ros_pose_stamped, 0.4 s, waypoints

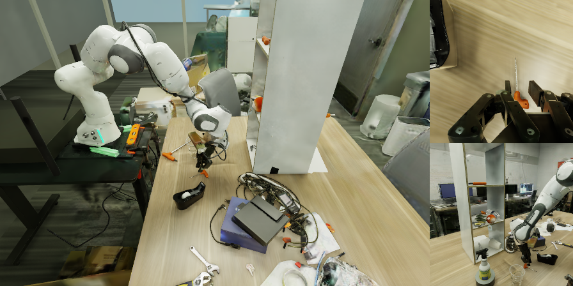R 489 -111 53, -36 -17 -92, -42 91 0, 30. Camera 579 -1000 872, -1 80 -59, 100 1 0
pose: {position: {x: 0.4886, y: -0.1107, z: 0.0532}, orientation: {x: 0.213, y: -0.955, z: 0.044, w: 0.200}}
gripper: {position: 0.0298}

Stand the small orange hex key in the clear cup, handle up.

pose: {position: {x: 0.4916, y: -0.1043, z: 0.0285}, orientation: {x: 0.205, y: -0.960, z: 0.040, w: 0.188}}
gripper: {position: 0.0302}
